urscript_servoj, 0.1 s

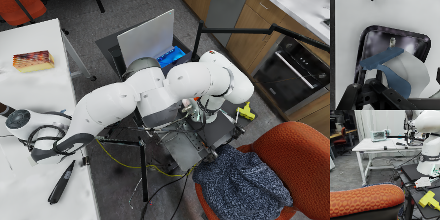R joints -91 60 -27 -69 28 138 60, 776 -275 63, 23 -13 -97, 97 -1 23, 81. Camera 425 199 847, -26 -37 -89, -82 57 0
servoj([-1.5883, 1.0430, -0.4670, -1.1975, 0.4891, 2.4018, 1.0552])
rq_move(22)

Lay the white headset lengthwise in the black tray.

servoj([-1.5219, 0.8682, -0.5207, -1.3420, 0.4576, 2.3263, 1.0592])
rq_move(19)
